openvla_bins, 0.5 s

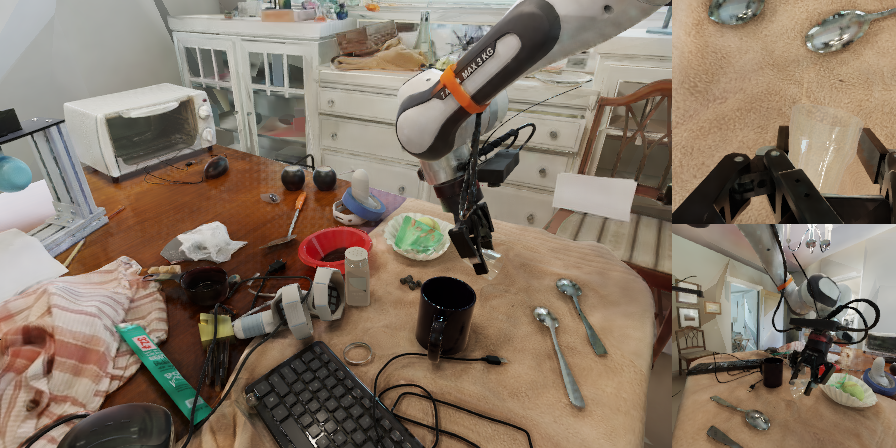R 271 69 754, 40 90 15, -55 37 -75, 53. Camera 518, -2 -86 -51

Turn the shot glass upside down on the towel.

120 125 121 142 74 170 37
